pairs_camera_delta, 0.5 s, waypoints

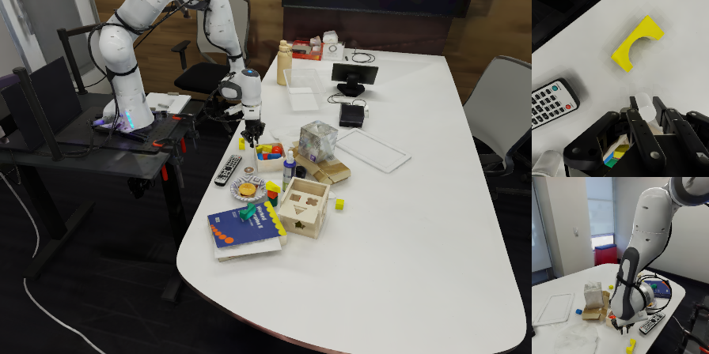R -55 -154 1645, 2 78 62, 70 -45 55, 26. Camera 955, 0 -78 -63

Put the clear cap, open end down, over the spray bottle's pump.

position x=+7 y=-84 z=-98 rotation rx=-4.5 ry=-6.2 rz=+0.3 grip=-26
